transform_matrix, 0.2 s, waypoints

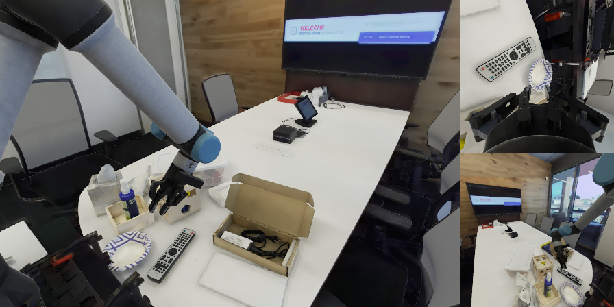R 406 78 145, -61 20 -77, -73 23 64, 32. Camera 84 -487 650, 69 56 -46, 62 -78 -2
matrix: -0.306 -0.729 -0.613 0.406 -0.952 0.234 0.197 0.078 0.000 0.644 -0.765 0.145; gripper: 0.032

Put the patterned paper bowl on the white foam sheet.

matrix: -0.307 -0.728 -0.613 0.405 -0.952 0.233 0.199 0.078 -0.002 0.644 -0.765 0.142
